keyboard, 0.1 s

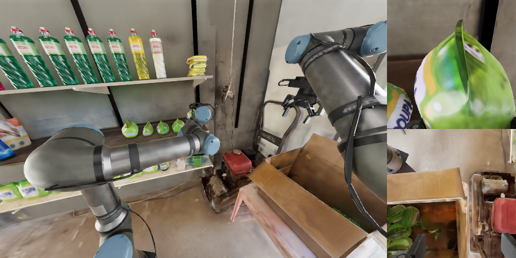R 458 213 478, -23 97 -2, -30 -5 95, 87. L -9 296 757, -14 43 89, 99 0 15, 74. Camera 761, -3 43 90, 100 7 0

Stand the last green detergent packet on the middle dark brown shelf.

L> f1 x38
